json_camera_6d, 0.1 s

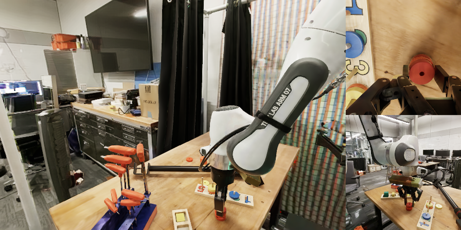R 160 311 563, 4 97 25, -38 25 -89, 36. Camera 475, -3 -97 -24
{"arm": {"position": [0.160, 0.311, 0.563], "rotation": [0.923, 0.057, -0.381, -0.383, 0.246, -0.891], "gripper": 0.036}}

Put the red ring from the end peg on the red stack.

{"arm": {"position": [0.160, 0.311, 0.560], "rotation": [0.925, 0.064, -0.375, -0.380, 0.231, -0.896], "gripper": 0.000}}
